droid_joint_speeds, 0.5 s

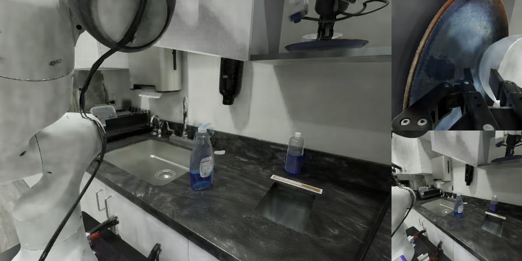R joints 81 -37 -97 -79 -4 129 47, 645 -408 665, 79 13 -60, 59 11 80, 29. Camera -118 -450 558, 80 53 -27, 56 -83 1

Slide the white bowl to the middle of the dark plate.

[0.00, 0.00, 0.00, 0.00, 0.00, 0.00, 0.00, 0.67]
